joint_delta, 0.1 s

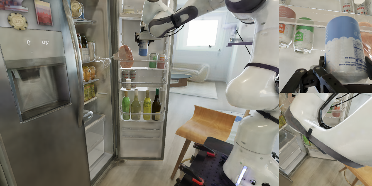R joints -57 13 44 -94 -52 140 54, 711 -295 1267, 53 -54 -65, 71 71 -2, 67. Camera 62 631 1266, 56 -77 -31, -80 -59 2

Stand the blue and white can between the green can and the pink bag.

R529583473577420521523460
